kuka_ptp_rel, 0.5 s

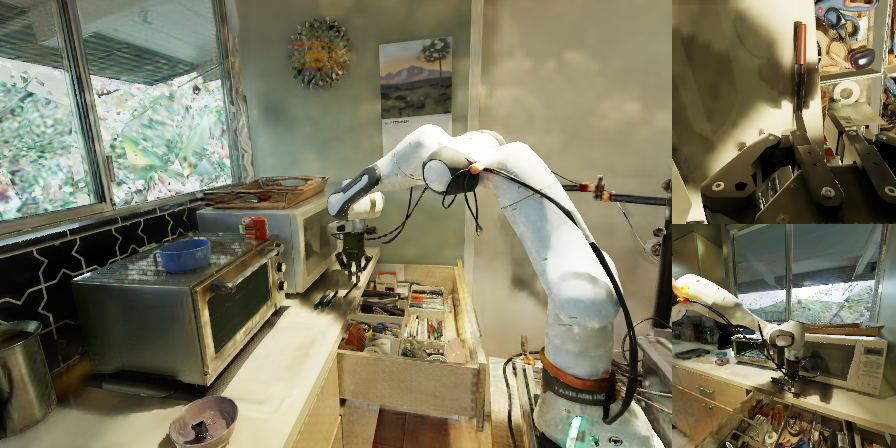R joints -11 31 -24 -93 20 119 -130, 586 -330 48, 1 8 -100, -100 5 0, 25. Camera 193 758 508, 37 -90 -22, -93 -37 -5

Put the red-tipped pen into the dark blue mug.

PTP_REL {A1 -0.10, A2 1.44, A3 0.68, A4 -0.67, A5 0.24, A6 1.97, A7 -0.19}
GRIP(26.1)
